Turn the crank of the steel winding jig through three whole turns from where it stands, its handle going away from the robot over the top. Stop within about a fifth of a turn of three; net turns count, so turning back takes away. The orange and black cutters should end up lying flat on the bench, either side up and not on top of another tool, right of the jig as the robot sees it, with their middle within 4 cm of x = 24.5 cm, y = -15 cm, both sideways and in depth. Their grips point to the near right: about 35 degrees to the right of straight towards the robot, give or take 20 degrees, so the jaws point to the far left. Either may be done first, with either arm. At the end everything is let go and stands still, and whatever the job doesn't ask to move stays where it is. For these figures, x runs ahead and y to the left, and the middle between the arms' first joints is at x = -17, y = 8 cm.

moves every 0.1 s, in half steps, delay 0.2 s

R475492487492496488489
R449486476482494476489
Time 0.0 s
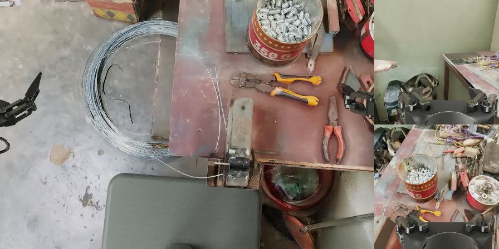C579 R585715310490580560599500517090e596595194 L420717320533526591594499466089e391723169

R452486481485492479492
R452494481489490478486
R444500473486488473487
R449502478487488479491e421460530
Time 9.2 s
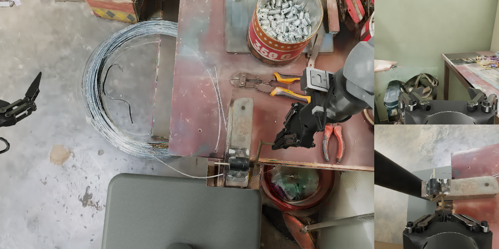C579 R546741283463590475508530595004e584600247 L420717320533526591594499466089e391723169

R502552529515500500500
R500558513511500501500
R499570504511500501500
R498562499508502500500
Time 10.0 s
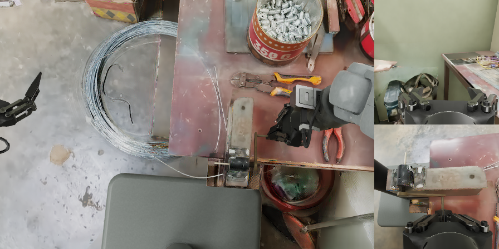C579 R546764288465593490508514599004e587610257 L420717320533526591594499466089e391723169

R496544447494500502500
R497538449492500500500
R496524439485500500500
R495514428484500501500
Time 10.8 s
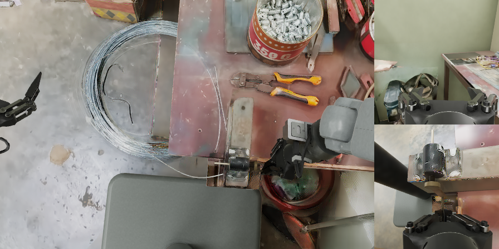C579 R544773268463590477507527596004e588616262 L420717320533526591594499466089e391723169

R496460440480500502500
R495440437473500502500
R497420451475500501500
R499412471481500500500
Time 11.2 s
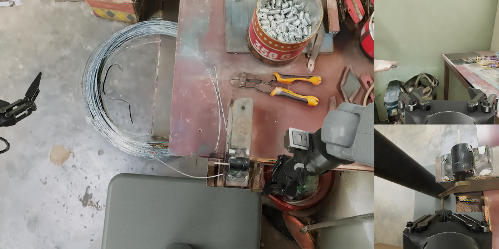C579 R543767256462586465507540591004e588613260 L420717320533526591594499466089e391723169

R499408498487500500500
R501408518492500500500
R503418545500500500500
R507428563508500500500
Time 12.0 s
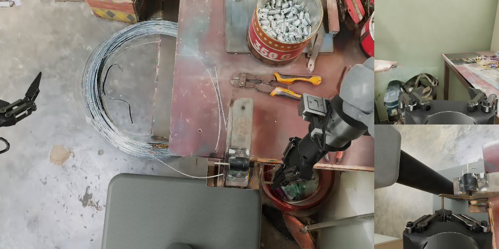C579 R544737263462582457506549587004e582598246 L420717320533526591594499466089e391723169

R505510578522502497500
R506512569520500498500
R505526557518500499500
R506540561520500498500
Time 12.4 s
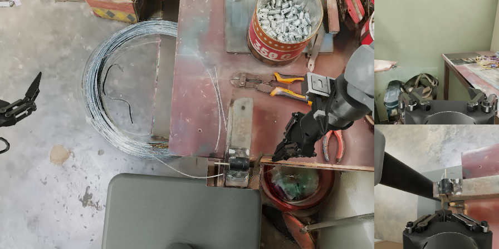C579 R545737276462587468507537593004e582598246 L420717320533526591594499466089e391723169

R504538547518500499500
R502548533516500499500
R501562529516500499500
R500558521513500500500
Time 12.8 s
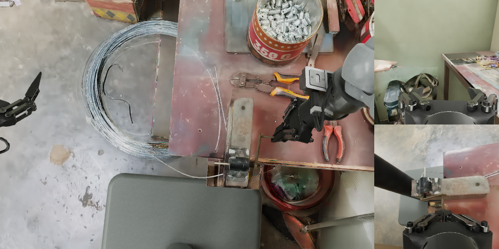C579 R546745287464591481508523597004e583601250 L420717320533526591594499466089e391723169

R499560504508500500500
R498568494508500500500
R499562490
R496558474
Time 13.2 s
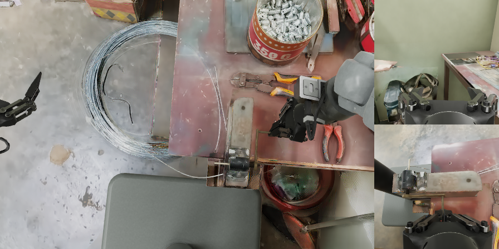C579 R546756290465593488508516598004e584605254 L420717320533526591594499466089e391723169

R497560461
R497552463
R497542451492502502500
R496536439488502502500
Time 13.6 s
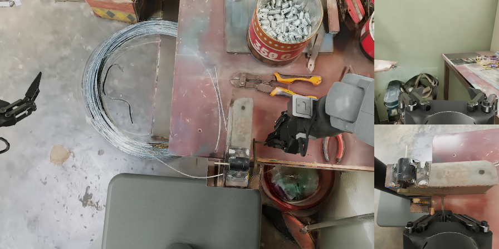C579 R546767285465593489507514599004e585611260 L420717320533526591594499466089e391723169

R496530440490500501500
R496516432485500500500
R494506426482500501500
R496500432482500501500
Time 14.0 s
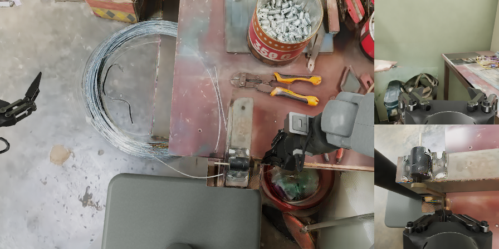C579 R545773275464592484508520598004e586615263 L420717320533526591594499466089e391723169

R495486435480500502500
R495472428477502501500
R496470439482500501500
R496450447480500502500
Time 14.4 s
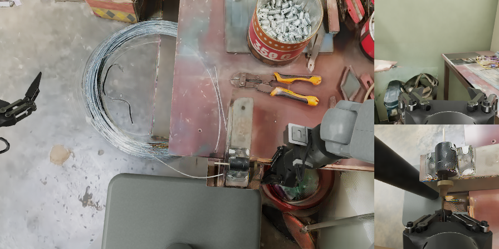C579 R544772263463589472508533594004e586615263 L420717320533526591594499466089e391723169

R496430447475500501500
R498414465479500500500
R500408485484500501500
R502410514492500500500
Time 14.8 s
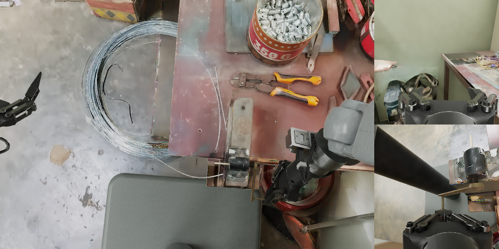C579 R543758251462582457507549587004e584608258 L420717320533526591594499466089e391723169

R504414532
R505426557506500498500
R506436574510500499500
R506460582515500500500
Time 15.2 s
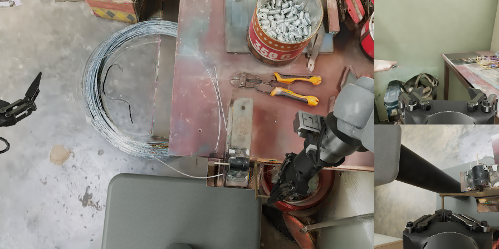C579 R543742256461580454507552585004e581600250 L420717320533526591594499466089e391723169

R507480586518500499500
R505492572518500499500
R506508575522502497500
R506520574522502497500
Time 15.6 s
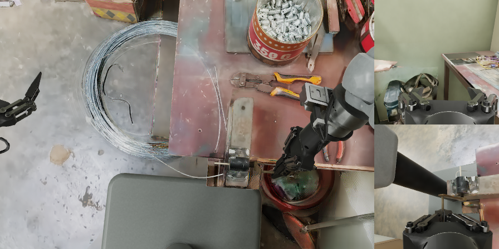C579 R544736269462584462507544590004e580597246 L420717320533526591594499466089e391723169

R506520561518500499500
R505534551518500499500
R506548553520500498500
R504546541516500499500
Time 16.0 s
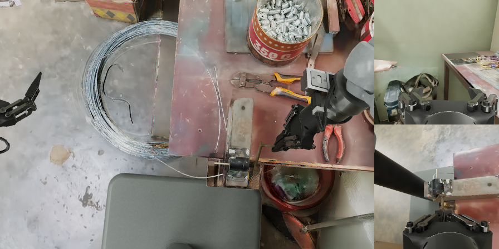C579 R545740281463589473508532594004e580598248 L420717320533526591594499466089e391723169

R501554525515500500500
R500566519515500500500
R499560511510500499500
R498560494506500500500
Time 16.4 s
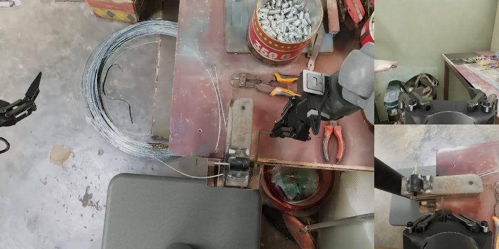C579 R546751289464592486508518598004e582602253 L420717320533526591594499466089e391723169

R498562486
R498560480502502501500
R500536485
R499526484
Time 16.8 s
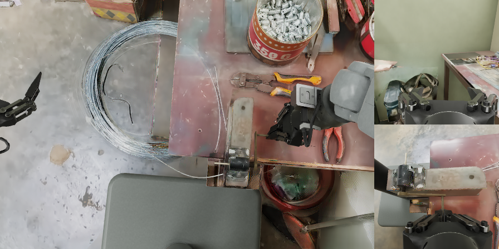C579 R546763288464593490508514599004e583608258 L420717320533526591594499466089e391723169

R499524482
R498526480
R499522482
R500518485498500501500
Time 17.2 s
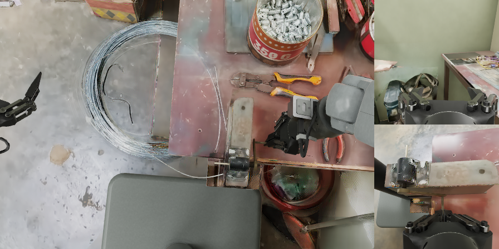C579 R546767286464593490508514599004e584610260 L420717320533526591594499466089e391723169

R500512487
R499510490
R499510490498500501500
R501510489
